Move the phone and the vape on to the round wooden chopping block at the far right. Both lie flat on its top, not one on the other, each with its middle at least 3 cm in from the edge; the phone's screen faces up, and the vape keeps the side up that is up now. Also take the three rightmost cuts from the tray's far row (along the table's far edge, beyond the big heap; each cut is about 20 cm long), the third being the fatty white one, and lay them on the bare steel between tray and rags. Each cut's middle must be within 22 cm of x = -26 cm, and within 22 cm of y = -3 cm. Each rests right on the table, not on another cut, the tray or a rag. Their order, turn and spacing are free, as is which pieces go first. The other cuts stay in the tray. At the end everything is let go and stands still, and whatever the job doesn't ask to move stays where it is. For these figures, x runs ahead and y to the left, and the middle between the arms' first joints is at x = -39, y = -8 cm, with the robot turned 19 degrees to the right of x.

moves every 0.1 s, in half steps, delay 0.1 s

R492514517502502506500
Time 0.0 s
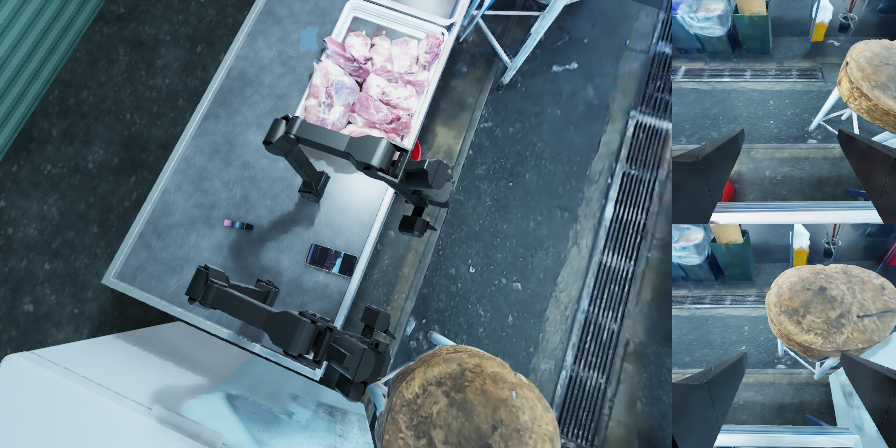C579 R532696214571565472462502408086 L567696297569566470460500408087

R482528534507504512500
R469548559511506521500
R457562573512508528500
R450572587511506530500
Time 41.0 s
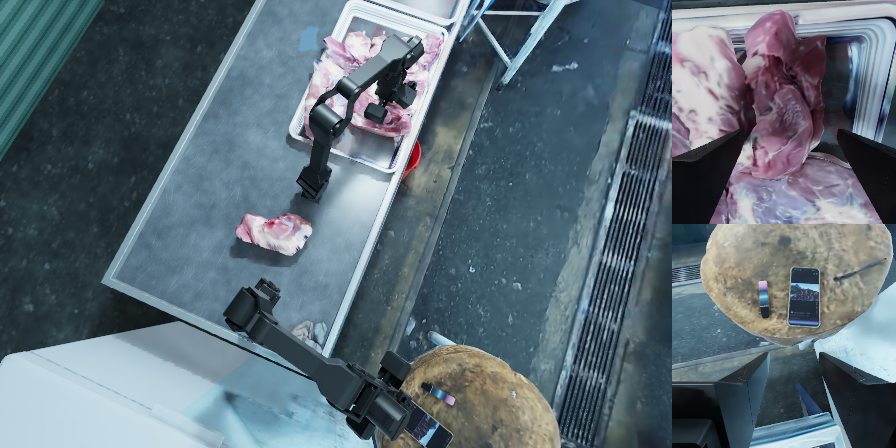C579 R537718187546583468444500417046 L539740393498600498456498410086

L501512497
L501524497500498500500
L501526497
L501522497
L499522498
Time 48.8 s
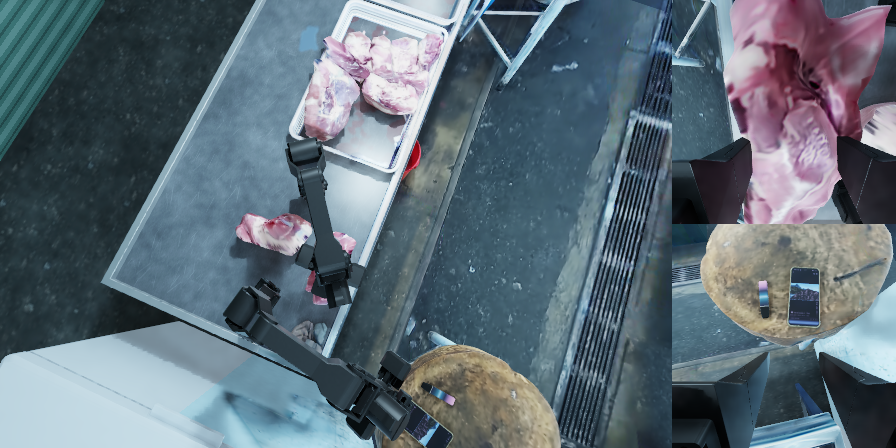C579 R537718187546583468444500417046 L499748266499600502407498537055

L498552496
L498538501
L500530500
L500516500
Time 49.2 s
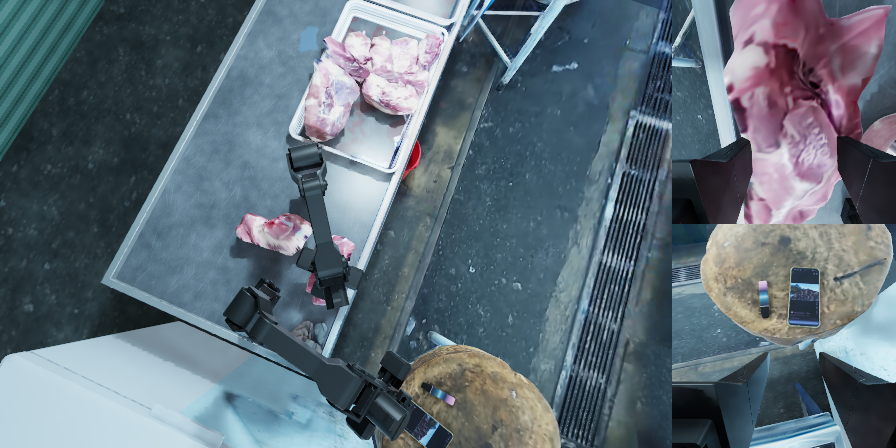C579 R537718187546583468444500417046 L498756266499600502407498538055

L501508502
hold
hold
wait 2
L500502500501500502532
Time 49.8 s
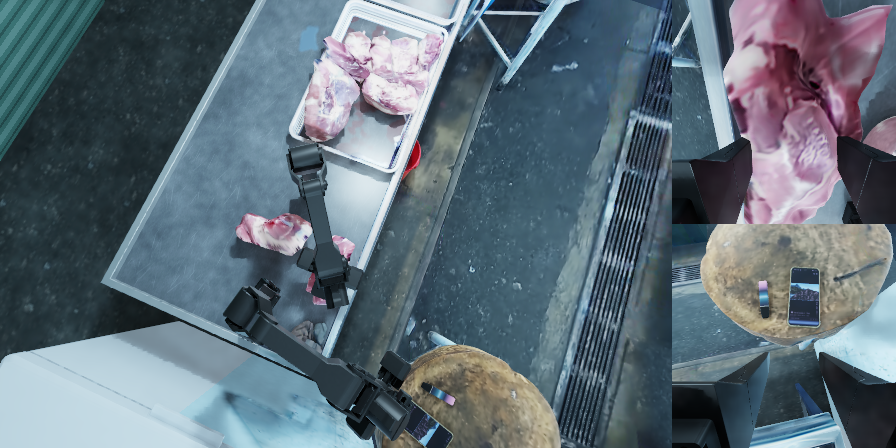C579 R537718187546583468444500417046 L498756266499600502407498538055

L500502500501500502532
L498500501500500500529
L499502503502500499509
hold
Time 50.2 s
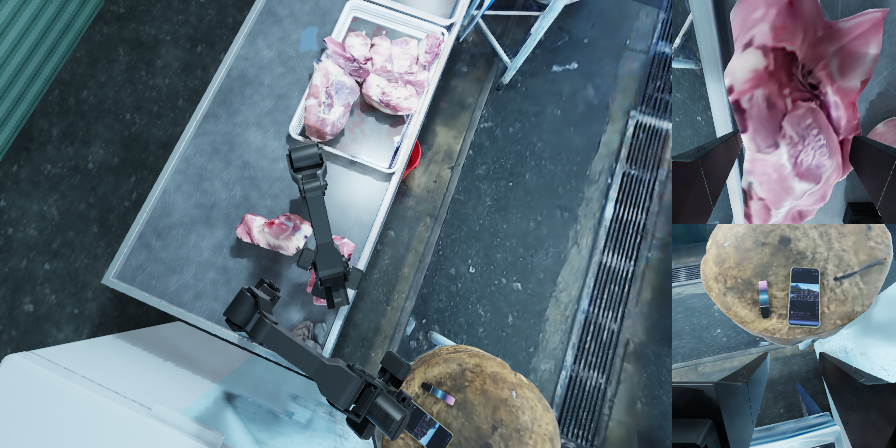C579 R537718187546583468444500417046 L498756266499600502408498538087

hold
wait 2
L500476500
L500452500
L500418500
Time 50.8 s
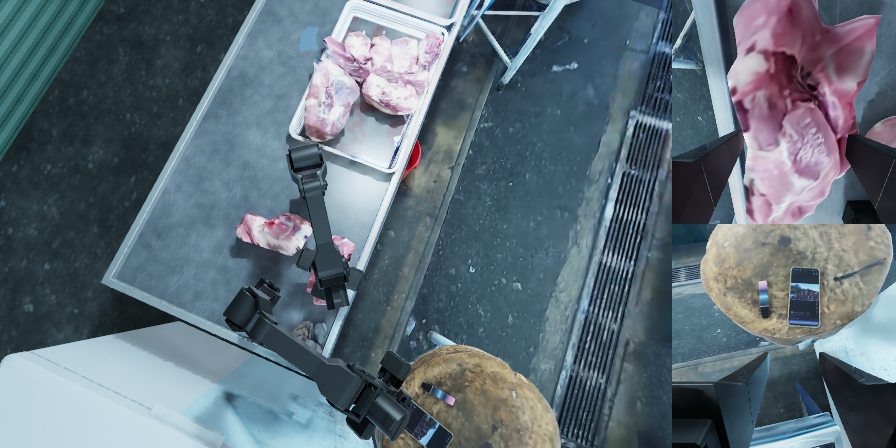C579 R537718187546583468444500417046 L498752266499600502408498538086

L501400502
L523416544498484501500
L543446590500470500500
L558474619500460500500
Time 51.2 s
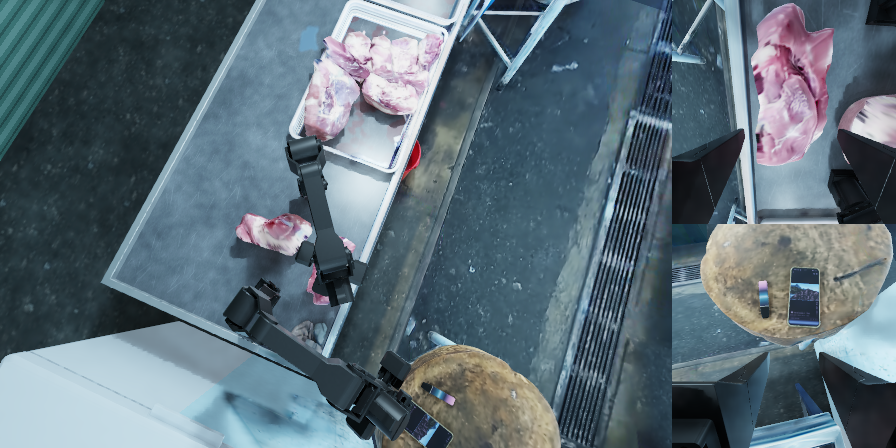C579 R537718187546583468444500417046 L503736274498600502404498528086

L561488626500460500500
L563494632500458500500
L562494630500458500500
L559496631500456500500
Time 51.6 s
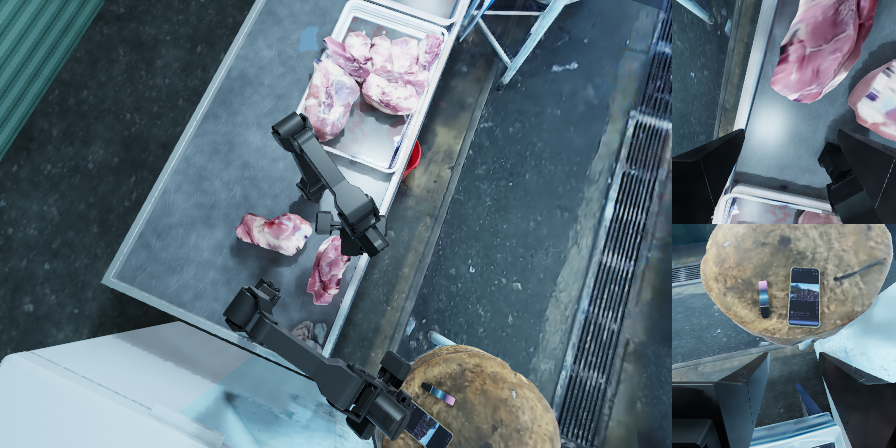C579 R537718187546583468444500417046 L516733300498600501400498499086

L557496632500456500500
L552498636501456497500
L550500637501456497500
L546502637501456497500
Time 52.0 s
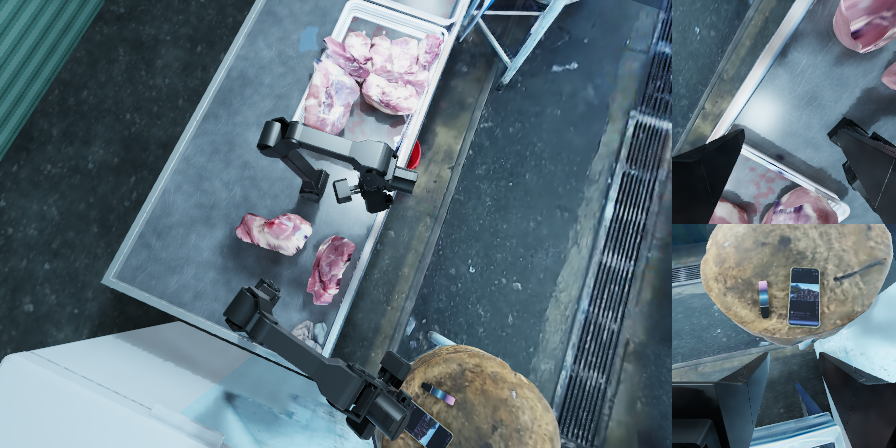C579 R537718187546583468444500417046 L527733327499600500405499468086

L544502638501456497500
L540502639501456497500
L539502640499454498500
L539504640499454498500
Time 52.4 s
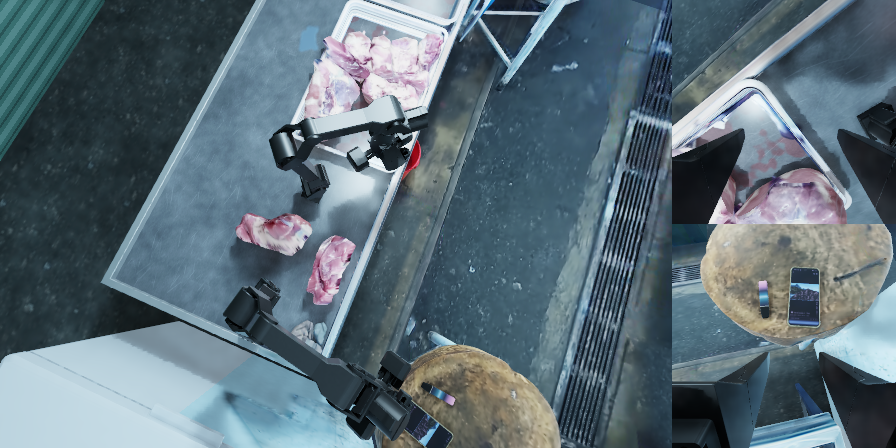C579 R537718187546583468444500417046 L535734356500600500420500441086

L539504640501454497500
L540504639501454497500
L539502642501454497500
L539504642501454497500
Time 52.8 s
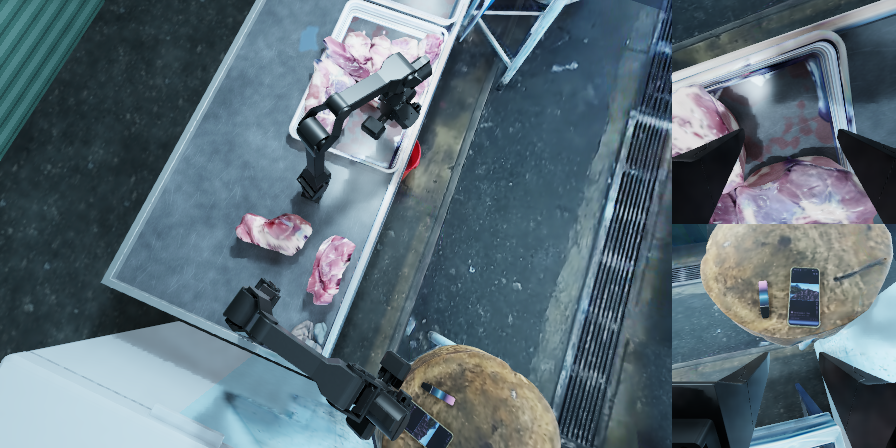C579 R537718187546583468444500417046 L543735384501600501443501418086

L540504639501454497500
L536508628500458500500
L534510618500460500500
L522524576495476504500
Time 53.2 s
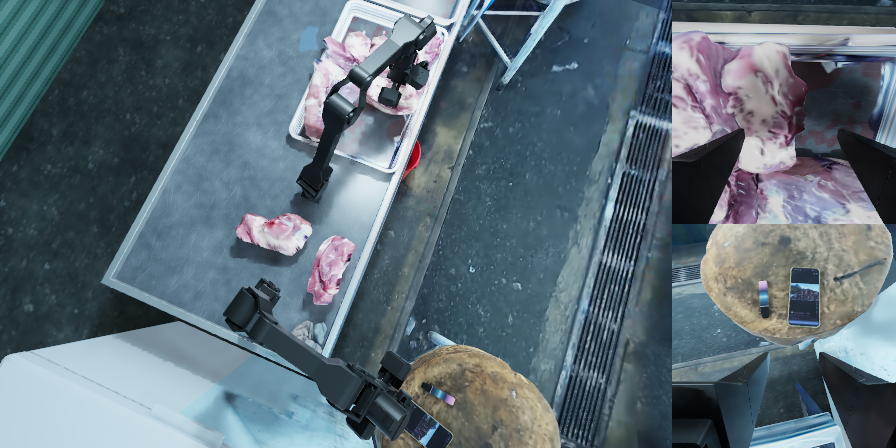C579 R537718187546583468444500417046 L550738411502600501469502405086

L509536535492488506500
L504524509495498504500
L502508504
hold
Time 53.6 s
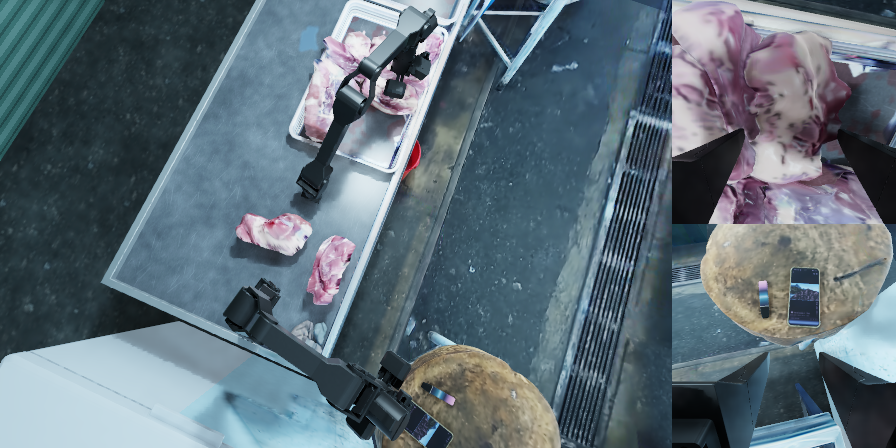C579 R537718187546583468444500417046 L551743415499600497474497403086

hold
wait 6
L500512500
L501524502
L500532504498498501500
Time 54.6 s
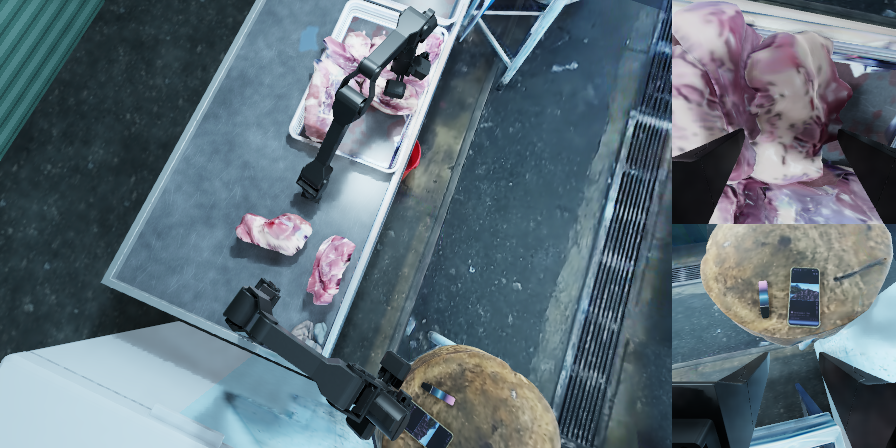C579 R537718187546583468444500417046 L551745415499600498474497403086

L499518503
L498518501
L500524500
L500528500
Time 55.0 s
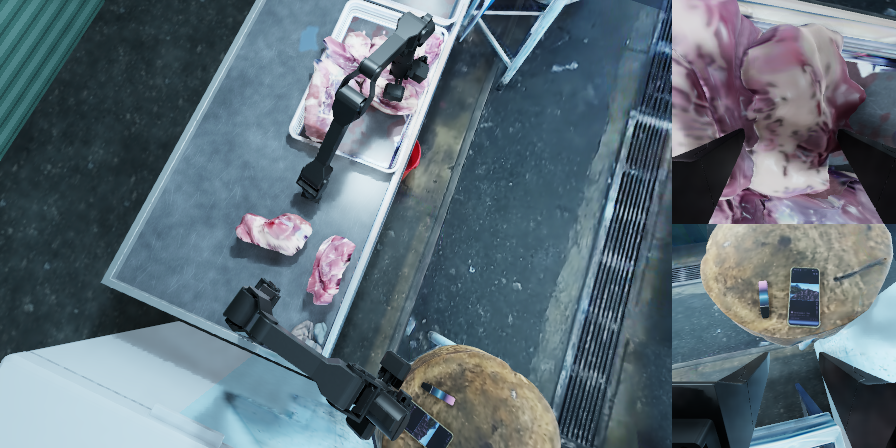C579 R537718187546583468444500417046 L551749416498600497475497403086

L501518502
L500516500
L499520498
L499524498
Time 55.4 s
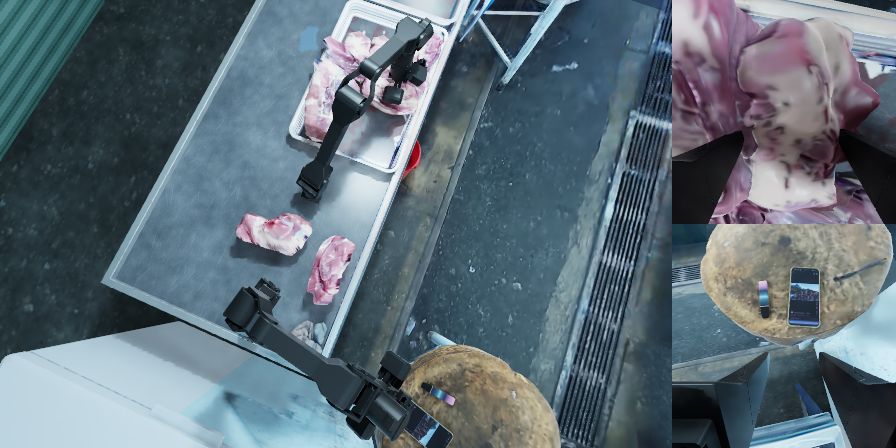C579 R537718187546583468444500417046 L551752416499600498475498403086

L499520498
L496514491
L496512485
L496512485
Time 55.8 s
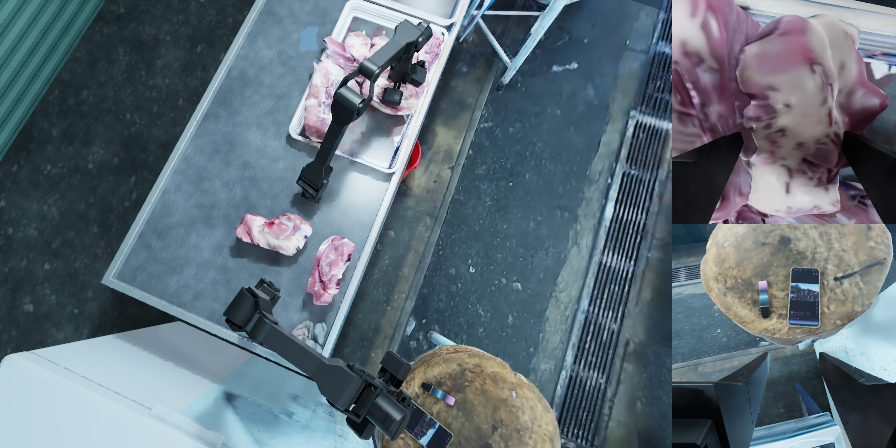C579 R537718187546583468444500417046 L551753416500600500475500403086

L496510485
L494510485
L496510485
L496508485
